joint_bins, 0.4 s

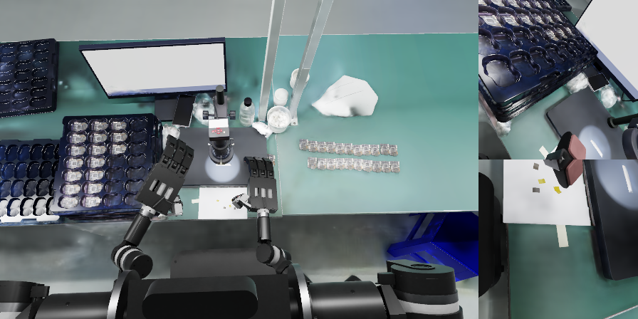R joints 103 -101 -122 -40 62 -41 -38, 437 -97 44, 54 79 -28, 58 -59 -56, 117, tips -36 85 167, 68 209 226, 65 237 201, 66 256 168. L joints 94 104 107 107 149 21 73, 425 166 262, 23 -68 -70, -96 -29 -4, 118, tips -31 -92 165, 54 -217 211, 51 -244 186, 49 -262 153. Camera 60 -48 1466, 34 -2 -94, -4 -100 1

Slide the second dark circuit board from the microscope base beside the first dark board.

128 131 127 127 128 129 130 255 128 128 128 128 128 128 128 128 128 128 128 128 128 128 128 128 128 128 128 245 128 128 128 128 128 128 128 128 128 128 128 128
